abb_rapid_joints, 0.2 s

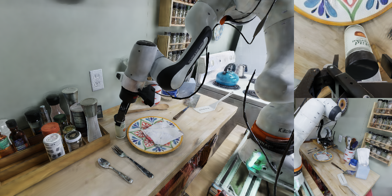R joints -31 31 63 -130 -59 154 34, 477 343 93, 23 21 -95, -65 76 1, 72. Camera 27 631 472, 63 -63 -45, -69 -72 4
MoveAbsJ [-30.8,31.0,62.5,-130.4,-59.1,154.4,33.9], vmax, fine, tool0;
g_MoveTo 72.4;

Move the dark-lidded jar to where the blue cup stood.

MoveAbsJ [-31.1,30.5,62.8,-130.6,-59.1,154.3,34.1], vmax, fine, tool0;
g_MoveTo 68.4;
